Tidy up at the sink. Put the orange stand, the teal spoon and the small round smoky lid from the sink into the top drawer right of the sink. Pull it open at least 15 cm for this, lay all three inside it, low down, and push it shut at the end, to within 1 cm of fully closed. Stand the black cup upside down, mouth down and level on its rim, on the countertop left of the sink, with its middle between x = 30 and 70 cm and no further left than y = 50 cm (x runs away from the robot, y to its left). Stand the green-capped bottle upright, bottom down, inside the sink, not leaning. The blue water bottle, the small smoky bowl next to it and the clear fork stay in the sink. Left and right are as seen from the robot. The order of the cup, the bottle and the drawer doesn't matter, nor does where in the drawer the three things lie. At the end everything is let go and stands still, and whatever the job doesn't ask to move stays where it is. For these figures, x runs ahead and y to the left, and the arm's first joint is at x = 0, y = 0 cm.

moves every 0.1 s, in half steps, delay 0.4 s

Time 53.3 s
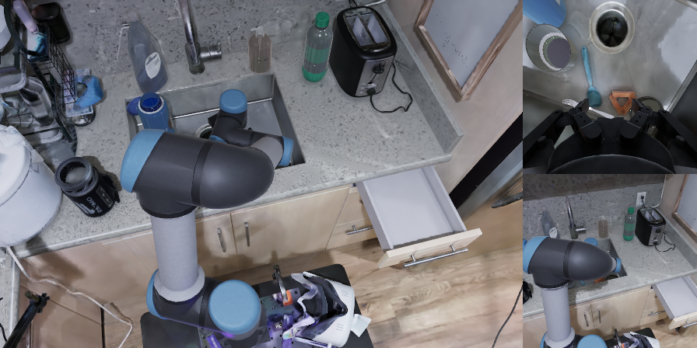C561 R475793427498600501580501560085

R499504496
R499504496
R500502497
R500502497
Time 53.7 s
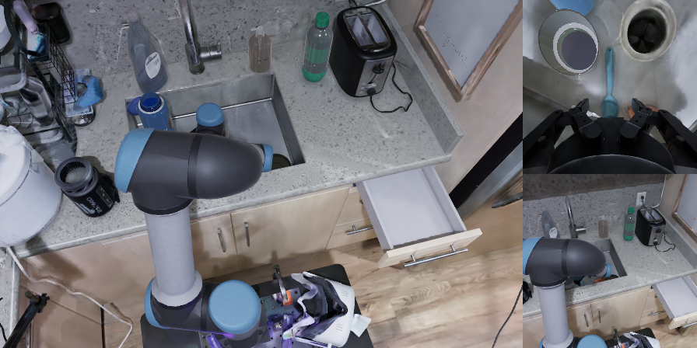C561 R464801423500600500572500569085

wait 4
R497506502500502500482
R494508505500502500482
R492510509500502500464
R492510509500500500479
R493512510500500500461
R493512510500500500476
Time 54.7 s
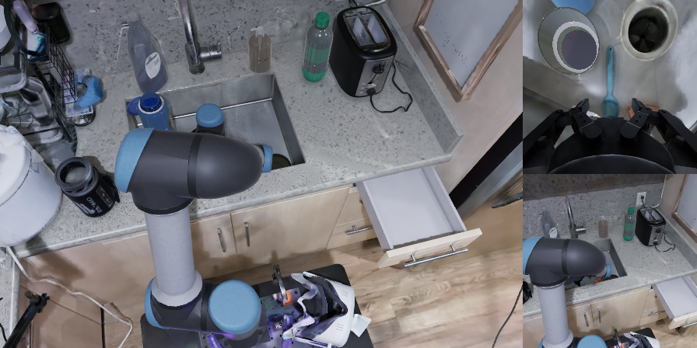C561 R464801423500600500573500569077

R493514510500500500479
R493518508500500500494
R496520505
R498520504
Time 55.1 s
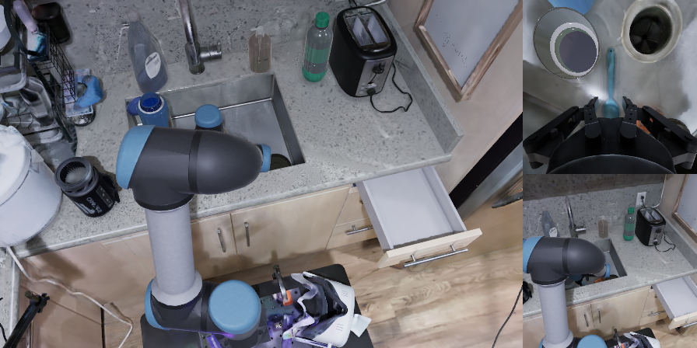C561 R463804424500600500573500569041

R500516503
R500514503
R498506501500500500489
R498500501500500500489
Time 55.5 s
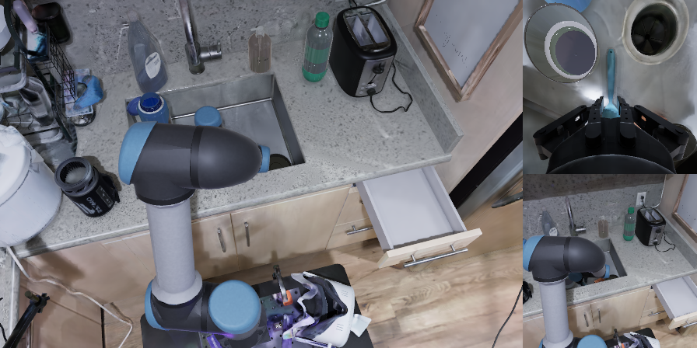C561 R462807425500600499573501569028

R498496501502500499473
R500496503503500500482
R500496503501500502484
R498496501500500500490
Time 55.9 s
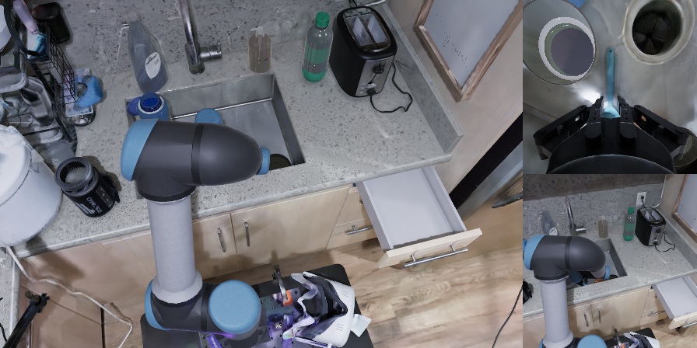C561 R462809425500600499573500569027

R498484501500500500490
R500474503502500499490
R501466502
R501466502
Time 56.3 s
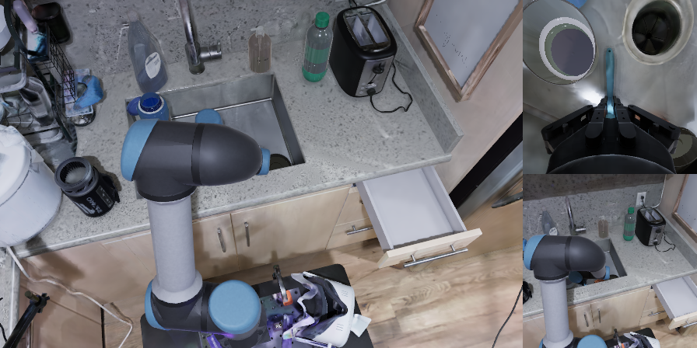C561 R462809425500600500573500569010

R500466503
R500466503
R500476503
R500488503
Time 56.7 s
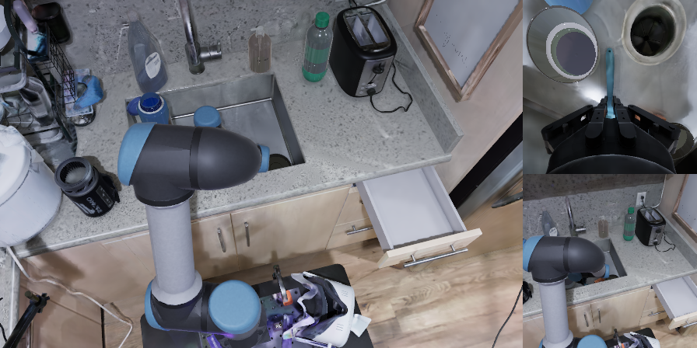C561 R462806425500600500573500569010

R501496504
R501498504
R500498503
hold
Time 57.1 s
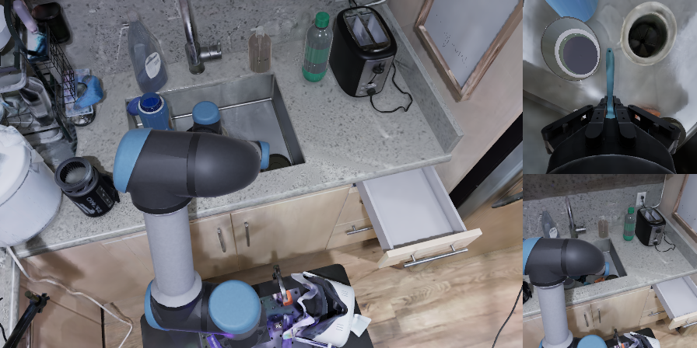C561 R462801425500600500573500569010

R526480518501510502490
R596436550502536503490
R690372581505568504490
R765320580507594502490
R685370545506564501490
R685366515506564501490
R676368494505560504490
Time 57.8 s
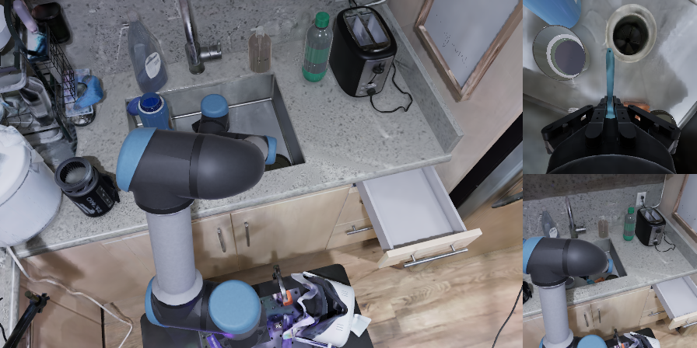C561 R472794430499600501581500558010

R683362489507562502490
R582436488503528500490
R519484495500508500490
hold
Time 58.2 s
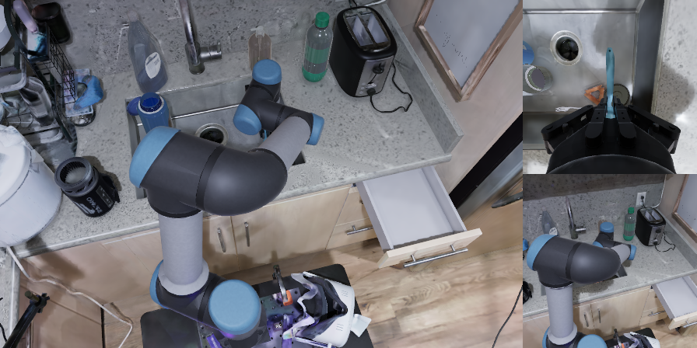C561 R510767438500600504599500517010

hold
hold
R524502495500508500490
R587508482500532503490
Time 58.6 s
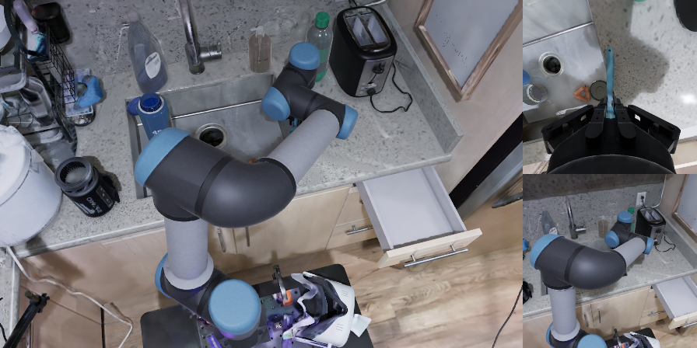C561 R526755437500600506600500497010

R670516456500564503490
R741524420499592506490
R774528382499608506490
R682520412498572504490
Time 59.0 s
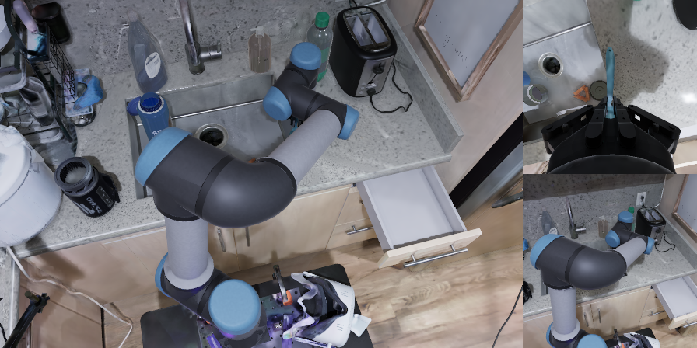C561 R529755436500600506600500493010

R672520396498572504490
R671522378498574504490
R698526347499588506490
R623518391500556503490
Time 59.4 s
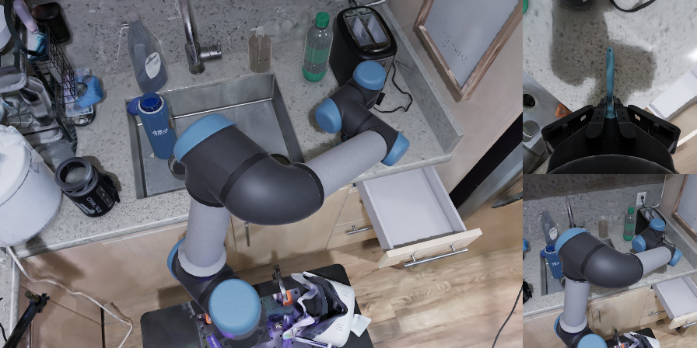C561 R565758424500600506585503448010

R554510449500526503490
R513504488500506500490
hold
hold
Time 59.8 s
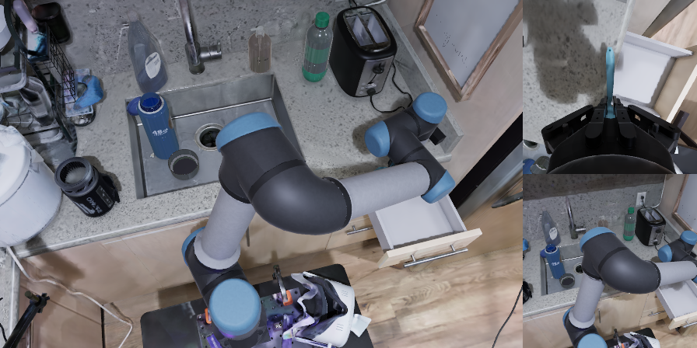C561 R600762399500600504547504412010

hold
R516542495501506502490
R548628484502520503490
R570706469505534506490
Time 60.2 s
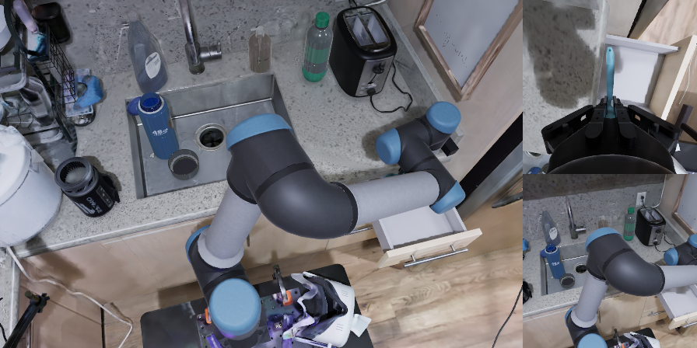C561 R604763396500600505541504409010

R556694468502532506490
R525606481501518504490
R504532492
hold
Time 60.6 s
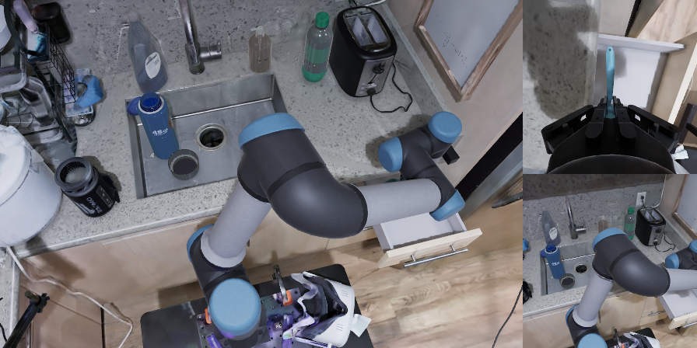C561 R610776394500600506534505406010

hold
hold
hold
R500512500
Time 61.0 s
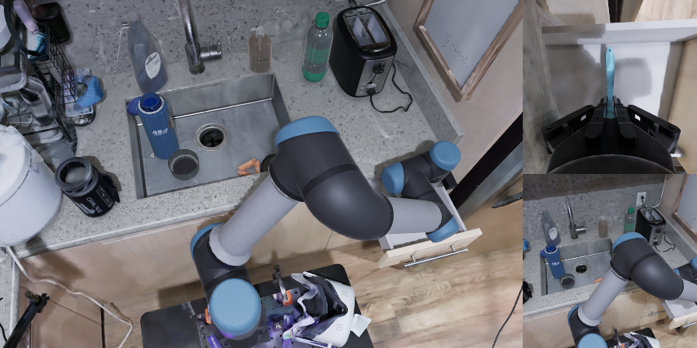C561 R615794391498600506523507403010

R500522500
R500528500
R498528501
R498522501
R497518500
R497510500500500500514
R497506500500500500513
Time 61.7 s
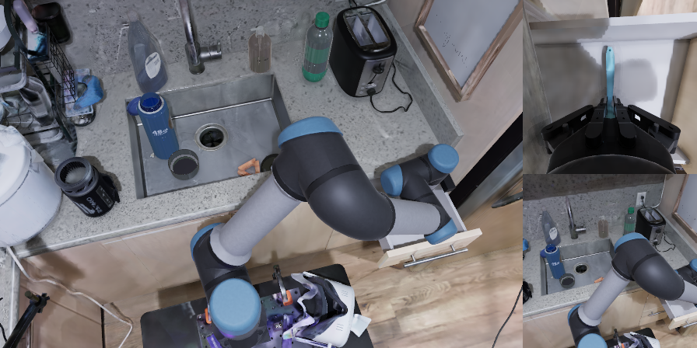C561 R615798391498600506523507403010

R500502500500500500513
R500502500500500500505
R498492501
R498480501
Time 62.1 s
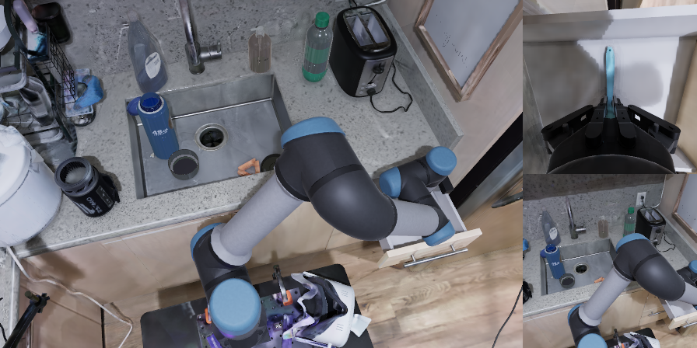C561 R615800391498600506523507403014

R500472500
R502468499
R503468498500498500517
R505466494502498499517
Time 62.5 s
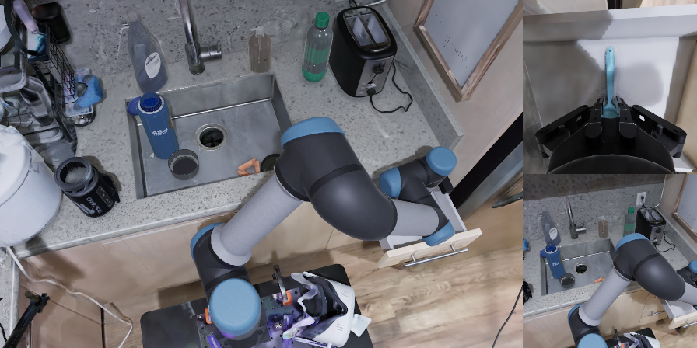C561 R615800391498600506523507403023

R506468491502500499539
R506468488502500499527
R505470486500500500540
R506470485500500500532
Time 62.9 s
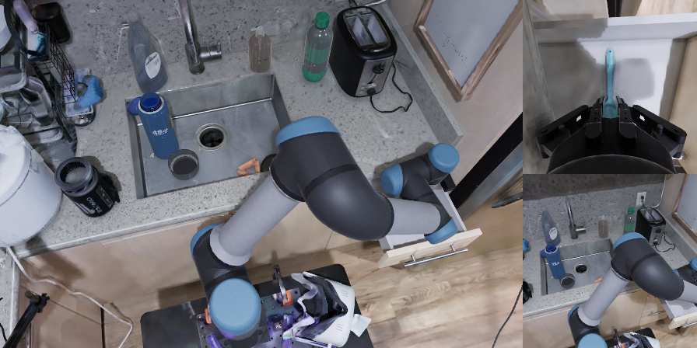C561 R614795390498600506524507403030

R506478491500500500522
R505486496499500498509
R503492500
R503492500
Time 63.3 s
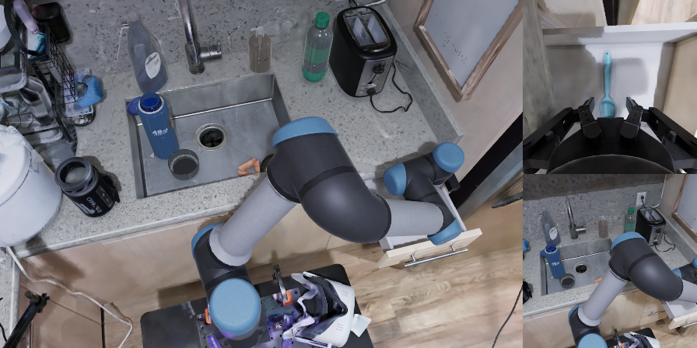C561 R615791388498600507524507403063

R503492500
R503494500
R501496502
hold
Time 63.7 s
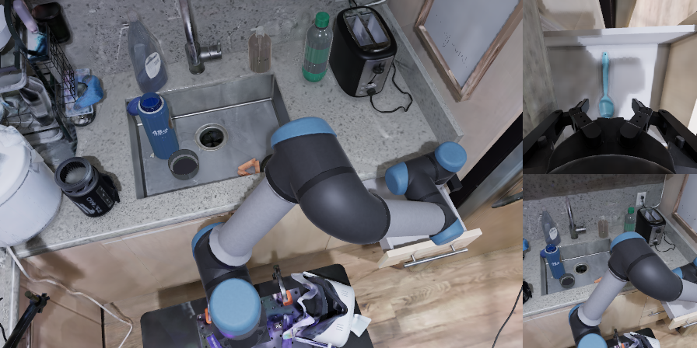C561 R615790387498600506524506403085

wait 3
R481466505500506500500
R437396513498518501500
R392340514498528501500
R394356510498526501500
R438426502498514501500
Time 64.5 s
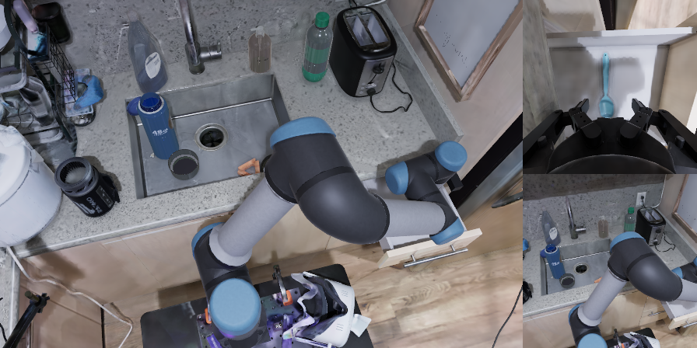C561 R615788387498600506523506403085

R480482500
R497504500
R497506500
R497506500
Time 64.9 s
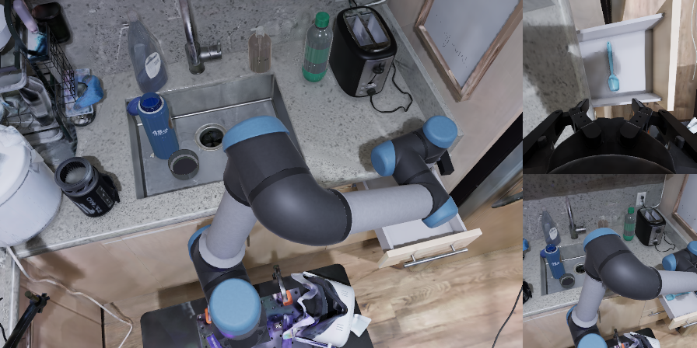C561 R600765389499600506509506401085

R497504500
hold
R484502515500498500500
R443502554500486500500
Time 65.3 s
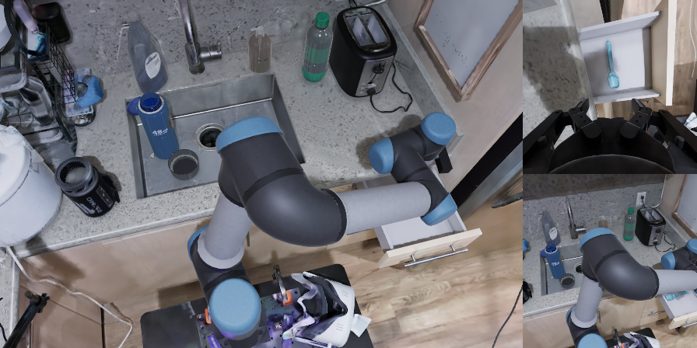C561 R599764389499600505509505401085

R383500604502472499500
R324496639500458497500
R277494650502450496500
R247496637502444496500
R241496612502444496500
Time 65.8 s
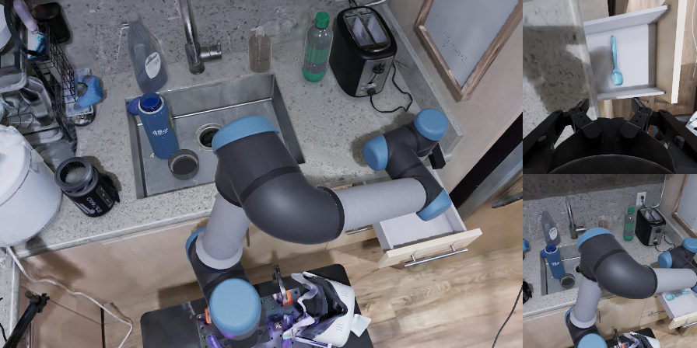C561 R592764395498600505513505401085

R259496580502450496500
R305496551502460496500
R374498526502476499500
R444498510502490499500
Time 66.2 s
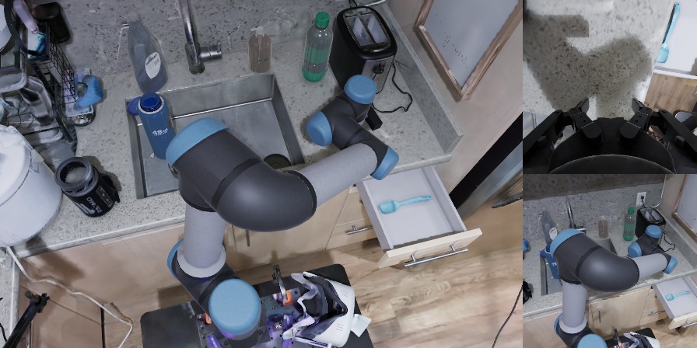C561 R552764420498600505544505410085

R487498502
hold
hold
hold
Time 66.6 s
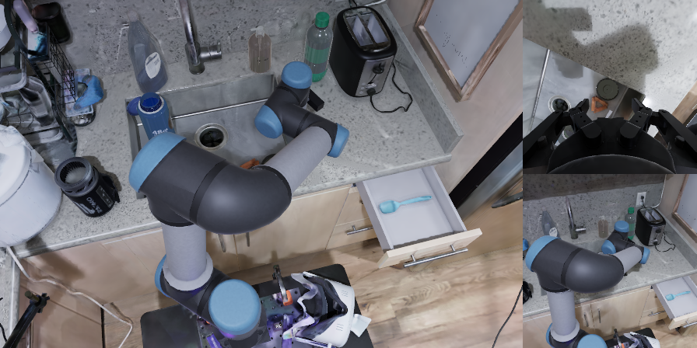C561 R520764430499600505563505423085

R487518500
R454568502497498500500
R410630498494496499500
R377672483492496499500
R364680463492498499500
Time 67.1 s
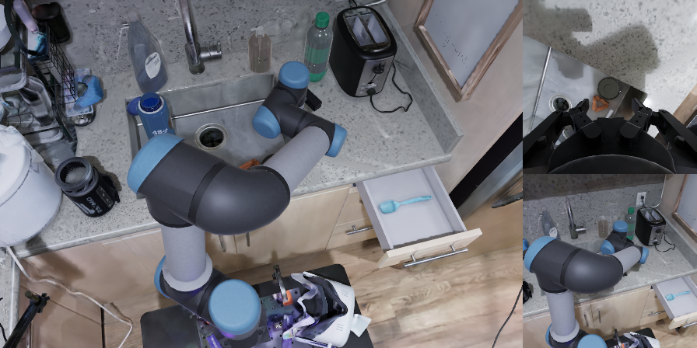C561 R519764430499600506563505423085

R378654452492498499500
R416604459
R461546479
R491512494
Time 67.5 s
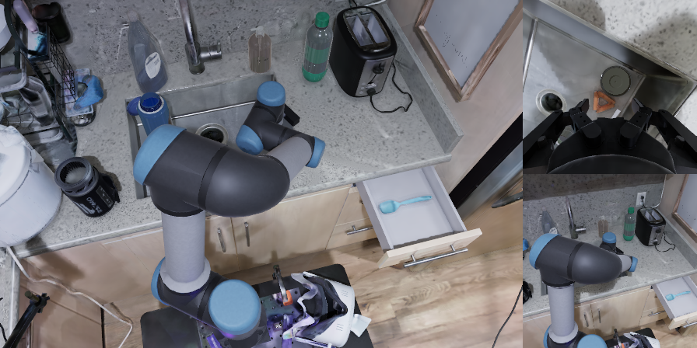C561 R506782429499600504565503424085

R499502498
R502504499
R502502499
R500502500
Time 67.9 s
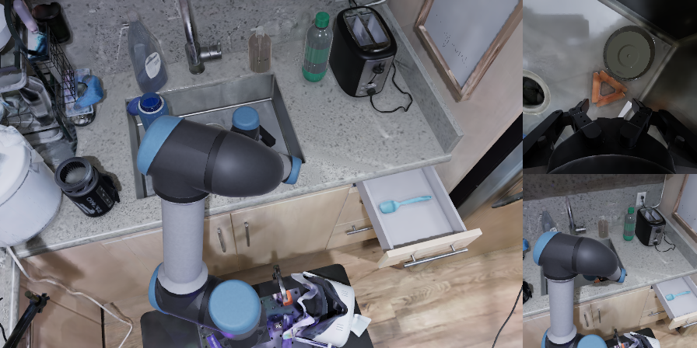C561 R489803422500600500565500424085

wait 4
R503502508494506495500
R507506515486512488500
R509510521478518484500
R507512522477520483500
R505514519482516486500
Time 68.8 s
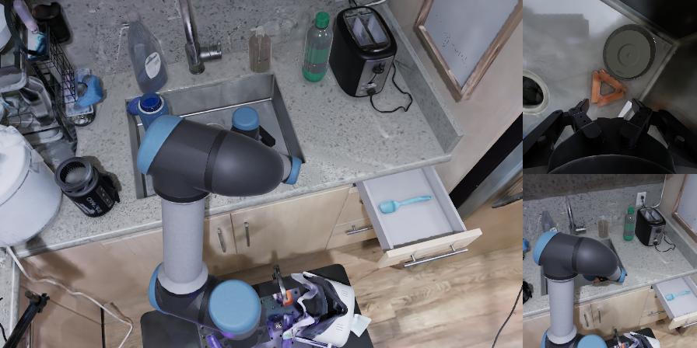C561 R489804422500600499565499424085

R501518512487510490500
R501522504495504496500
R500524500
R504518495
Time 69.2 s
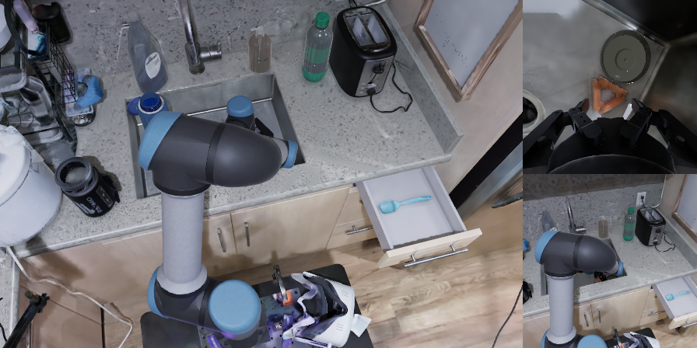C561 R490805425508599488557486419085

R504510489
R508504487
R508502487
R506502491505500504500
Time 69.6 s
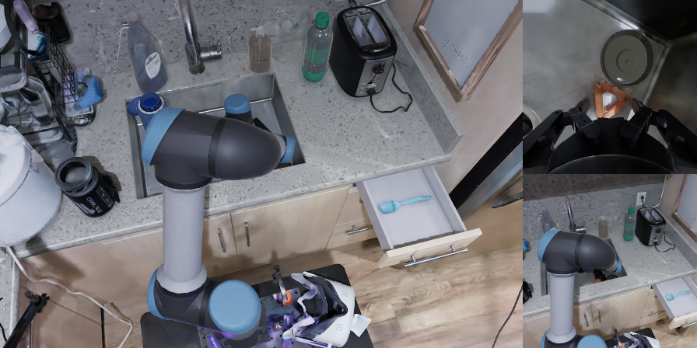C561 R491808427511598483553479418085

R502504496512500509500
R502506499520500513500
R500508500521500514500
R499506498520500513500
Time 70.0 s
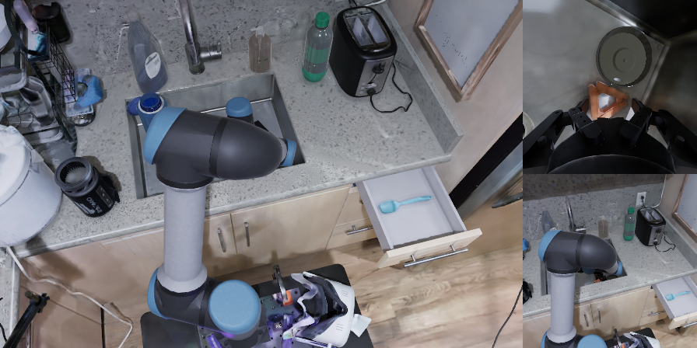C561 R492810425511598483553479418085

R500504500517500512500
R500500500510500507500
R500498500505500504500
R500496500502500499460
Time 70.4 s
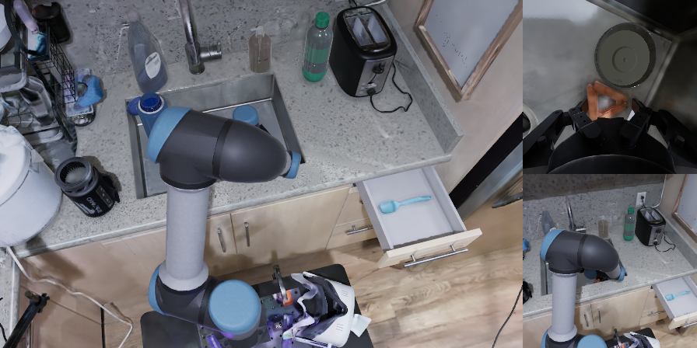C561 R492811425504600494554492416085

R500496500502500499460
R500496500500500500460
R499496498500500500460
R499486498500500500460
